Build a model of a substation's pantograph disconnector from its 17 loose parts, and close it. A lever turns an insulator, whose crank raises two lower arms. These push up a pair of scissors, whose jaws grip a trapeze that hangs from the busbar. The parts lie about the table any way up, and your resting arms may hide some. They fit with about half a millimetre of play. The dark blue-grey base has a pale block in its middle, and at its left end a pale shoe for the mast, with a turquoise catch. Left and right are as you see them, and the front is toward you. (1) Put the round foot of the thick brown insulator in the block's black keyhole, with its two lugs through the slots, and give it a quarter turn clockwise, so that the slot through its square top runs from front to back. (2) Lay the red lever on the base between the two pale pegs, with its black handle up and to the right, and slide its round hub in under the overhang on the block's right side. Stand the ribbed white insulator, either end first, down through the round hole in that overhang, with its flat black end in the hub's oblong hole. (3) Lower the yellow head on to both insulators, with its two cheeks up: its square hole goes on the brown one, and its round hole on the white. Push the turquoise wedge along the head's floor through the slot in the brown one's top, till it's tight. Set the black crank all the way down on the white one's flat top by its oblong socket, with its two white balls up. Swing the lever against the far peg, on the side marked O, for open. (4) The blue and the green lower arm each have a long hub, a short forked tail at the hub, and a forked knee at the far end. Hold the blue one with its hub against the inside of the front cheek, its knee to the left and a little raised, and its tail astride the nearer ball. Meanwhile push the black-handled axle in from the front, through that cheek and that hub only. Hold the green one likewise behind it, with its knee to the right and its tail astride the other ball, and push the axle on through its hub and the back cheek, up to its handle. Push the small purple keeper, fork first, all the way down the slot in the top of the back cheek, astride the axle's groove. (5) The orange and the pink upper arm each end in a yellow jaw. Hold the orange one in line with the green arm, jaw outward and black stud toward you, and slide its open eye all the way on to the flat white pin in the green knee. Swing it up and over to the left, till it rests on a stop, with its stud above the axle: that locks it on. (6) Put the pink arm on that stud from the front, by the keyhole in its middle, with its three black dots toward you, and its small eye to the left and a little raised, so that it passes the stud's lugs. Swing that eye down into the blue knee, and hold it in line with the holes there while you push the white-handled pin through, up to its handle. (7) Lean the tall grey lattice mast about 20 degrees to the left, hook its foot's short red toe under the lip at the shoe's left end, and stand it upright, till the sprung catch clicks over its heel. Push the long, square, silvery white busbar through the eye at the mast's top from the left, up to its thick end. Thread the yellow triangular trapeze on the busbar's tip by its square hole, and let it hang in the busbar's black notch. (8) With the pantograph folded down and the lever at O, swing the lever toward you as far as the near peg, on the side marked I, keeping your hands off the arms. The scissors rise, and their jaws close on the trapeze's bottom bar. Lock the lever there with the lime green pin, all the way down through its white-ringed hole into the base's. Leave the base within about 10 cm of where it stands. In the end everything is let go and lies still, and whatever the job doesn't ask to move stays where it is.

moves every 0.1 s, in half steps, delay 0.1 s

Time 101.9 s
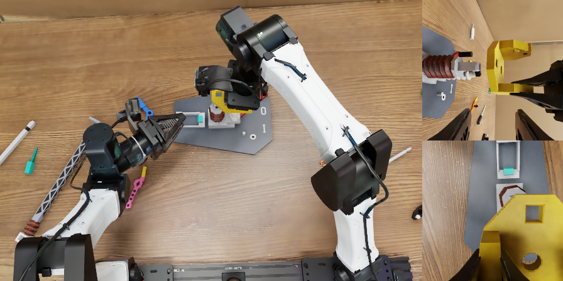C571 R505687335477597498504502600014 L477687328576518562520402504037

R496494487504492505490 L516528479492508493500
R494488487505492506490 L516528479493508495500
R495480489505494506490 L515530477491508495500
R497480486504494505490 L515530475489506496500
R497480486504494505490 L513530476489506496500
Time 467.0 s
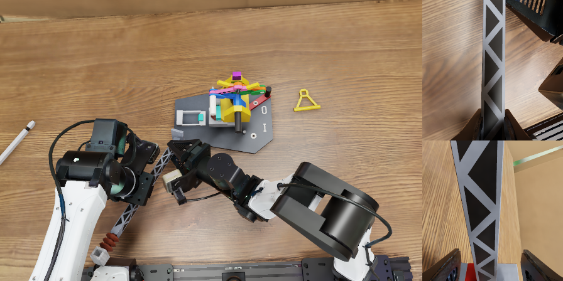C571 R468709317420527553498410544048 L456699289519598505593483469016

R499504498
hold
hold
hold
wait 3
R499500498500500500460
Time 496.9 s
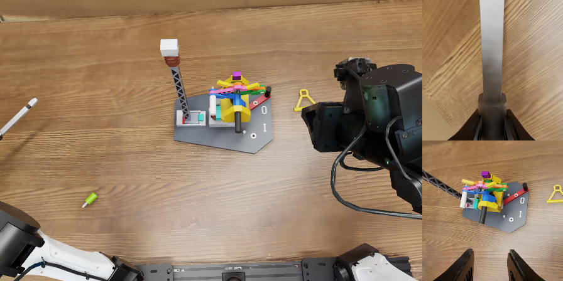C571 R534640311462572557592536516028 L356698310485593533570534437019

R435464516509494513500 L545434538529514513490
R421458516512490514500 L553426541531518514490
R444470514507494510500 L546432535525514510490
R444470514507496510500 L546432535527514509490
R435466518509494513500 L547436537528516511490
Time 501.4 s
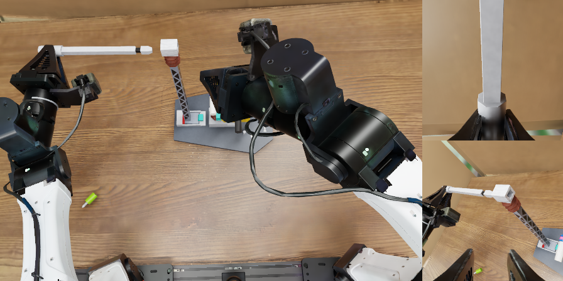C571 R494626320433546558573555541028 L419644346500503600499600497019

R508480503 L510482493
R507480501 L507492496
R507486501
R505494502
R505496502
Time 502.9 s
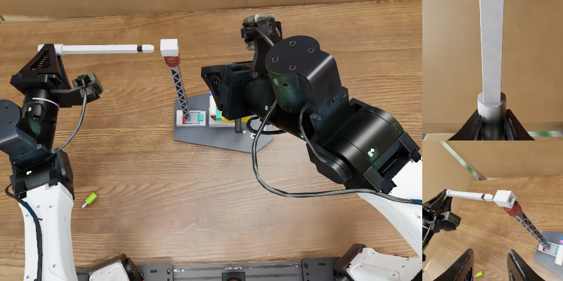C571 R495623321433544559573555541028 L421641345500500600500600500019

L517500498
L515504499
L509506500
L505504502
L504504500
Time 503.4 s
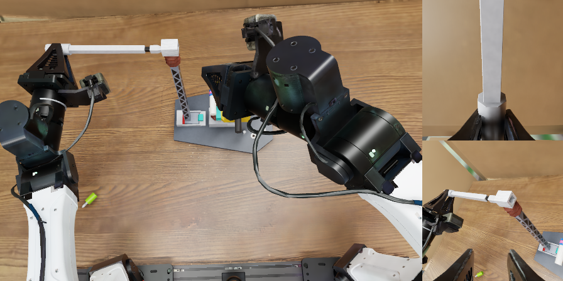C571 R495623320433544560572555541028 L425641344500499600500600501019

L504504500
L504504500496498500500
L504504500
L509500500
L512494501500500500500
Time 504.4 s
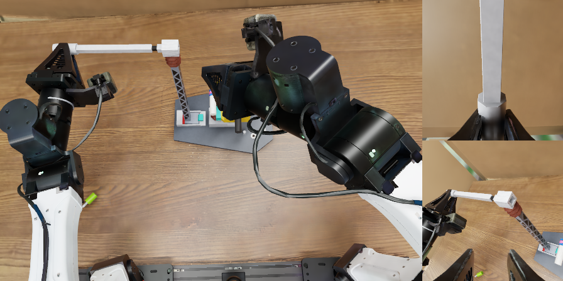C571 R495623320433544560573555541028 L428641345500500600500600500019

hold
L507498501502500499509
L515498499501498497500
L518500500503500496500
L517504498
L512500505
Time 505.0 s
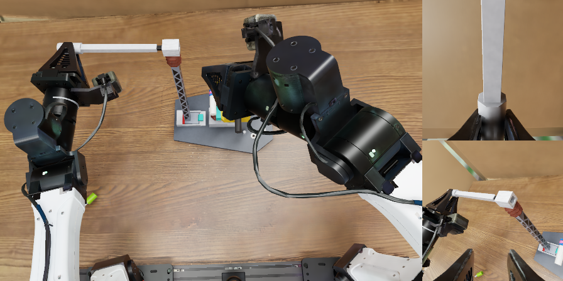C571 R495623320433544560573555541028 L430641345500500600500600500019

L508492512503500501500
L504484505
L505476497504496503500
L511488495503496501500
L513494494502496499500
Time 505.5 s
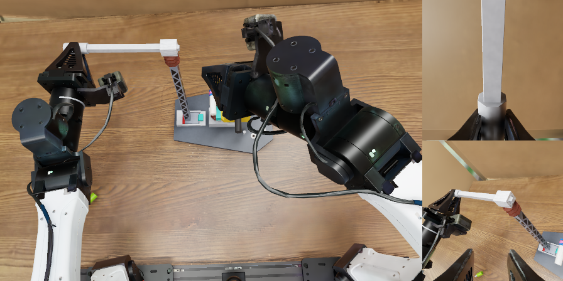C571 R495623320433544560573555541028 L433641345500500600500600500019

L509502496501496497500
L509510500500500496500
L507514505
L504518509497502495500
L504516509
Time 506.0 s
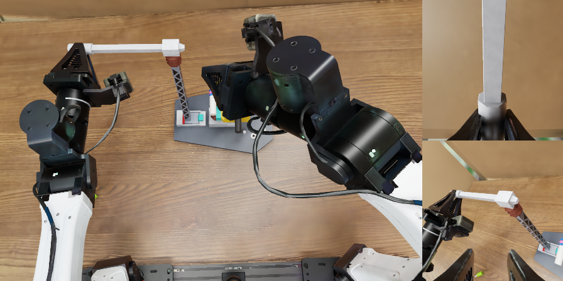C571 R495623320433544560573555541028 L435641344499499600501600501019

L507510505496502497500
L513502503498502501500
L510502502
L504500503
L501502502
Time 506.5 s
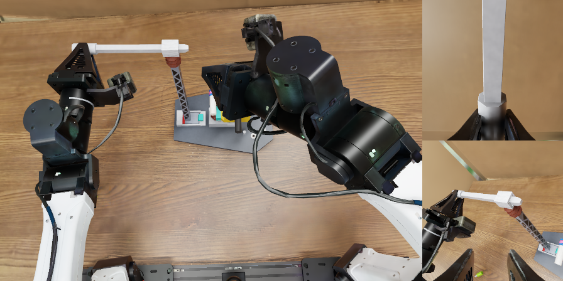C571 R495623320433544560573555541028 L437641345500500600501600500019

L498500501
L498500501
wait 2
L509502500499498498500
L522504500500498496500
L529514499499500494500
L524524499496500493500
L515520504498500496500
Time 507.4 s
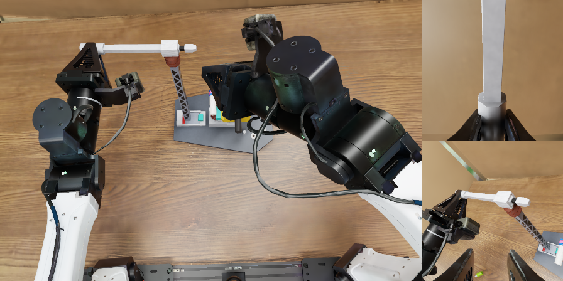C571 R495623320433544560573555541028 L440641345501500600502600500019

L513512509
L516506505498498501500
L520500499500498500500
L528510498499500498500
L538518495497504495500
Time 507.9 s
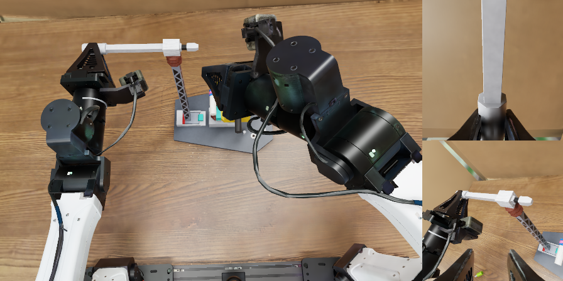C571 R495623320433544560573555541028 L441641345495500600502600501019

L538520497496508495500
L541524502496512495500
L546530508495516494500
L546532508493518495500
L553516508496522497500
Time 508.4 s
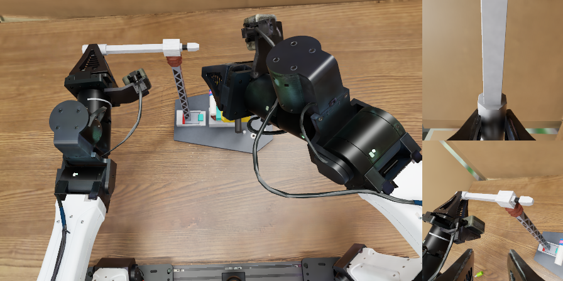C571 R495623320433544560573555541028 L441641344490499599502600501019

L562502508499524498500
L562502508499524498500
L562502508499526498500
L562502508499528498500
L562502508499528498500
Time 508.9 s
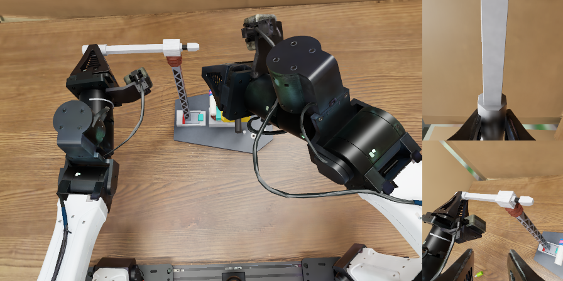C571 R495623320433544560573555541028 L441641344487499599502600501019

L560502509499530498500
L560502509499530498500
L560502509499530498500
L560502509499530498500
L557502508500528500500
L557502508500528500500
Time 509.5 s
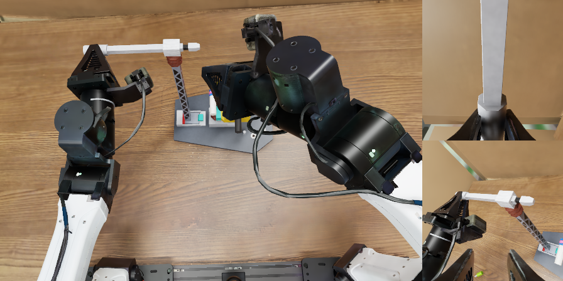C571 R495623320433544560573555541028 L442641344487499599502600501019

L555502508500528500500
L555502508500530500500
L555502508500530500500
L555502508500530500500
L555502508500530500500
L555502508500530500500
L555502508500528500500
L555502508500528500500
L555502508500528500500
L553502508500528500500
L553502508500528500500
L553502508500528500500
L553502508498528501500
L553502508500528500500
L553502508500528500500
L553502508500528500500
L500500500500500500500
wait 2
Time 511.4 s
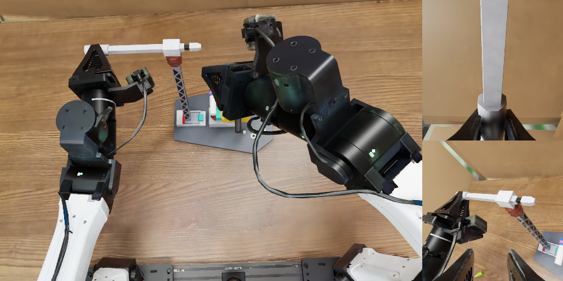C571 R495623320433544559573555541028 L442641344487499599502600501019

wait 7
L514498502
L525498501501502497500
L532500502
L540504505502508495500
L542500508501512497500
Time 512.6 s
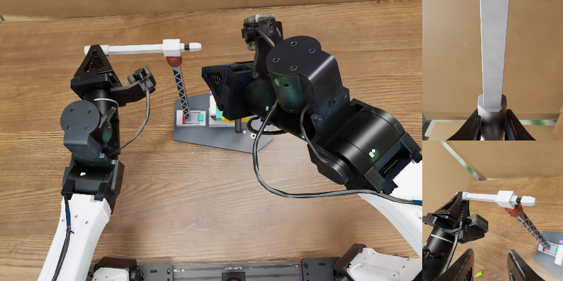C571 R495623320433544559573555541028 L442641344482499598502600501020

L546496511501516502500
L550494507501514502500
L554492505501514502500
L563498505502516499500
L564504504501518497500
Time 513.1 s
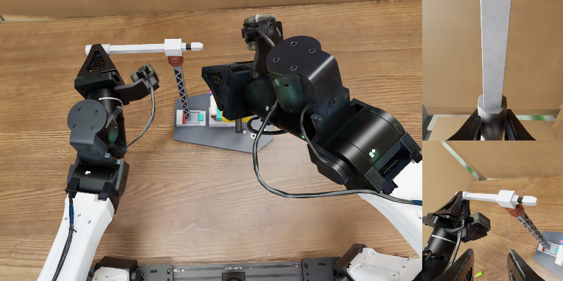C571 R495623320433544559573555541028 L443640343478498598502600502020

L565508506500520496500
L566512508498522496500
L568514511498526496500
L572514511496528497500
L577514511496530500500
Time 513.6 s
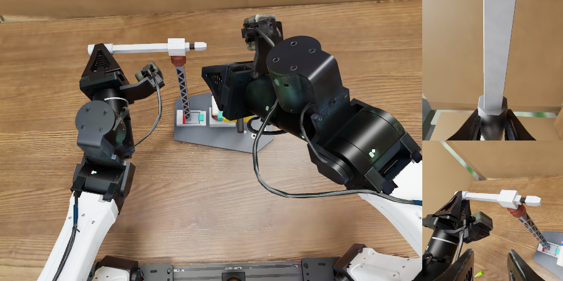C571 R495623320433544559573555541028 L445639343476497597502600504020

L581516511494532501500
L577516511494532501500
L577516511494532501500
L575516512494532501500
L573516513496532500500
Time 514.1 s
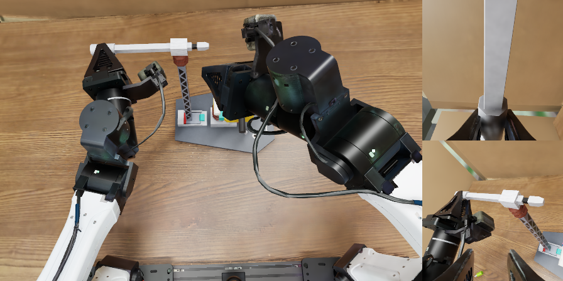C571 R495623320433544559573555541028 L446639343475497597502600504020

L571516514496534500500
L571518514496534500500
L573518513496534500500
L571518514496534500500
L571518514496534500500
L573518513496534500500
L573518513496534500500
L571516512496534500500
L571518514496534500500
L500500500500500500500
hold
L504500500
L510498502
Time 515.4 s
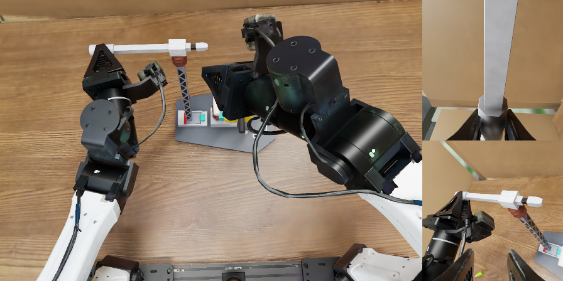C571 R495623320433544559573555541028 L445640343473498596502600503020

L512498501
L513496503502506499500
L513496503502506499500
L513496503502506499500
L512496501502506499500
L512496501502506499500
L512496501502506499500
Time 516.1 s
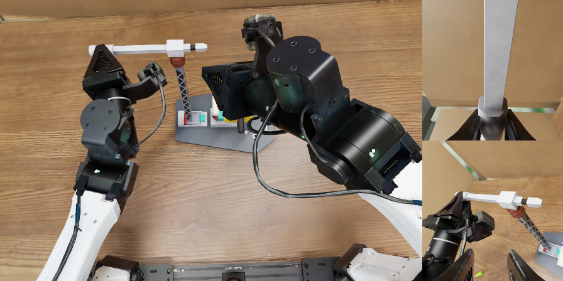C571 R495623320433544559573555541028 L446640343474498597501600502020

L499492498
L480492496504492498500
L475492494504488498500
L475494494504488498500
L476494496504488498500
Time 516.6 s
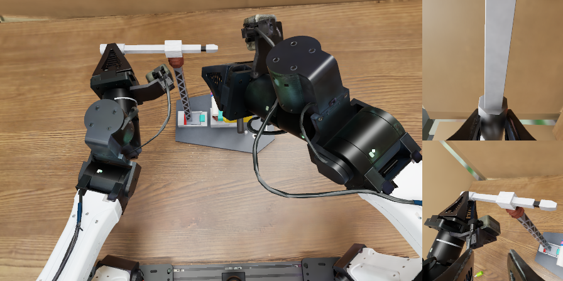C571 R495623320433544559573555541028 L450640344481499598501600502020

L487496495503486496500
L502496495502486495500
L506498495502488495500
L513498498502492495500
L516498501501496497500
L519496502500498500500
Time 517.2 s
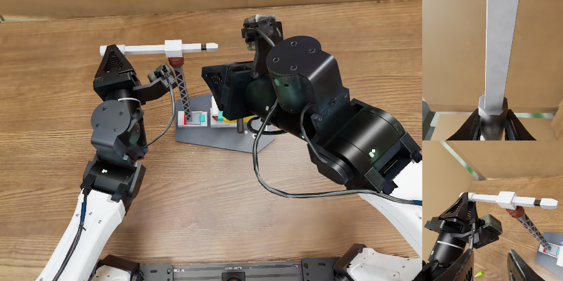C571 R495623320433544559573555541028 L450640343475498597502600503020

L525496501
L530494501501500502500
L539494503502502499500
L546494504
L548494503501510497500
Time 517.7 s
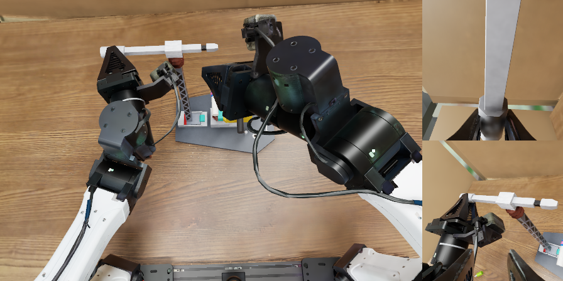C571 R495623320433544559573555541028 L450641342467497594503600504020

L552496506499514498500
L558496509499518498500
L563494511499522498500
L569494513500524500500
L573492513500526500500
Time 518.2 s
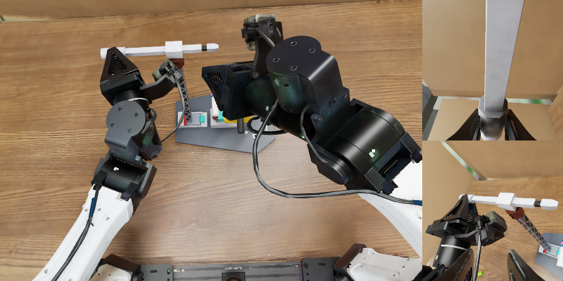C571 R495623320433544559573555541028 L450640341464497593503600504020

L571494512498526501500
L566496512498526501500
L563496511498526501500
L563498511498528501500
L562498512499528503500
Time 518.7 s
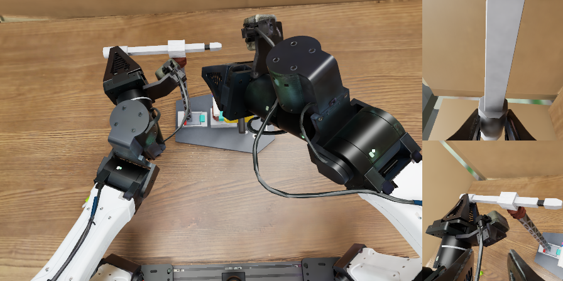C571 R495623320433544559573555541028 L452640341464497593503600504020

L562498512498528501500
L563498511498528501500
L562498512499528503500
L562498512499528503500
L563498511498528501500
L563498511498528501500
L562498512499528503500
L557500512498526501500
L555500513498526501500
L554500511498526501500
L554500511498526501500
L554500511498526501500
L554500511498526501500
L554500511498526501500
L554500511499526503500
L554500511499526503500
L554502511498526501500
L500500500500500500500
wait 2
L504500500
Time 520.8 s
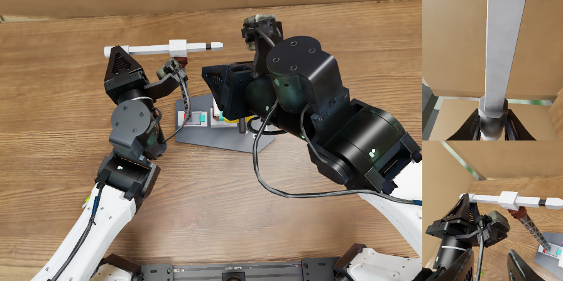C571 R495623320433544559573555541028 L452640341464497593503600505020

L505500502
L505500502
L505500502
L505500502
L505500502
L505500502
L516498501501504497500
L528498502503504496500
L535500503502506495500
L540504505500510496500
L540502509499512498500
L541502511498514501500
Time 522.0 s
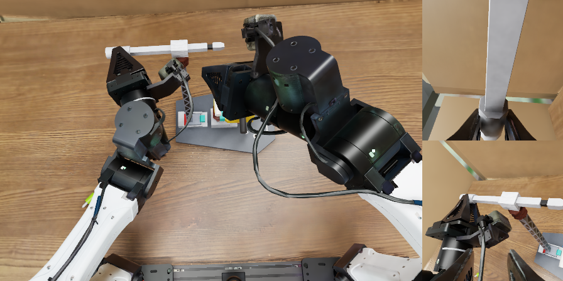C571 R495623320433544559573555541028 L453639341462496592504600506020

L546500508498512501500
L553500508500510500500
L560500509501512497500
L561500510500514496500
L557500512500516496500
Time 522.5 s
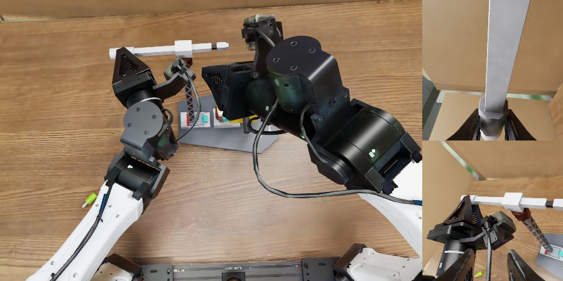C571 R495623320433544559573555541028 L455639340459496591504600506020

L555502513500518496500
L555504513498520496500
L552504515498520496500
L556504515499522498500
L561502515499522498500
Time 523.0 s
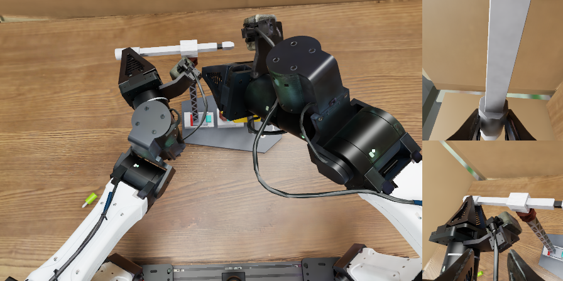C571 R495623320433544559573555541028 L457639340458497591504600506020

L563502514498524501500
L559502516498524501500
L554502516500522500500
L554502514500522500500
L552502515498522501500
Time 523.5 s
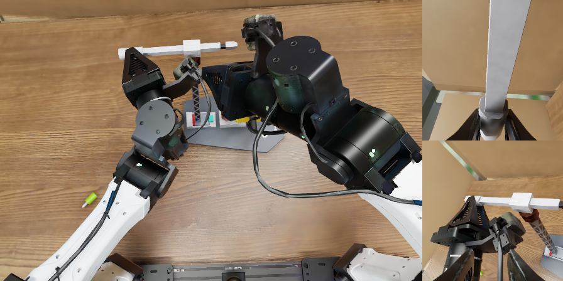C571 R495623320433544559573555541028 L459639340458497591504600506020

L551502513498522501500
L551502513498522501500
L549502514498522501500
L549502514498522501500
L549502514498522501500
L549502514498522501500
L549502514498522501500
L549502514498522501500
L549502514498522501500
L549502514498522501500
L500500500500500500500
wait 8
L504500503501504497500
L502500504502504495500
L503500505501506493500
L501500506503508492500
L493492504505506496509
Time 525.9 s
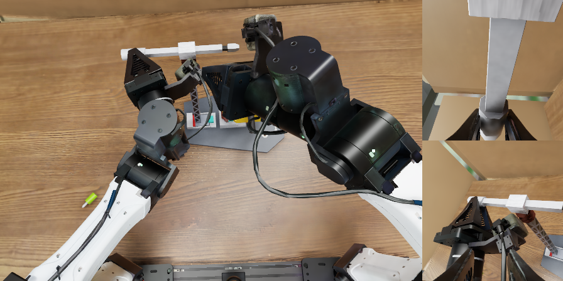C571 R495623320433544559573555541028 L460641341461498592505600504021

L482490500504500498500
L485488496
L488488495504494500500
L493490495504494498500
L496494495505496496500
L492494497505496496500
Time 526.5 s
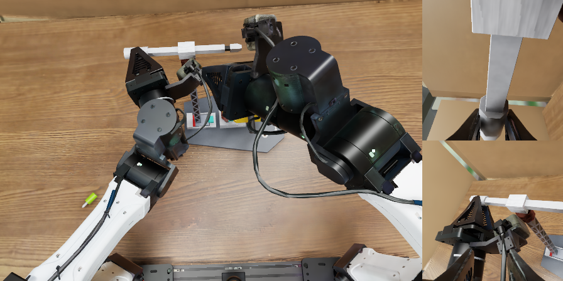C571 R495623320433544559573555541028 L461641341463498593506600504021

L486494498503496496500
L491494500
L497494499502498499500
L497494499
L496494500
L496494500
L496494500
L496494500
L496494500
L496494500
L497494499
L497494499
L496494500
L497494499
L497494499
L497494499
L508496498503500496500
L520498499503500492500
L524500499501502493500
L521502503501502493500
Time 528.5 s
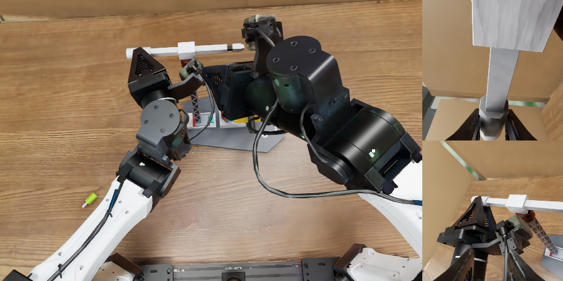C571 R495623320433544559573555541028 L463641341463498593507600505021

L514500502498502496500
L510500502498502501500
L511496499498500501500
L513496498500496500500
L517496498
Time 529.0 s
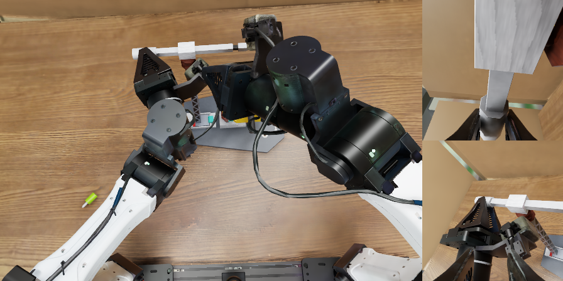C571 R495623320433544559573555541028 L465641341463499593509600505021

L517498498500498496500
L513498498
L511498499
L511498499498500496500
L509496500499500498500
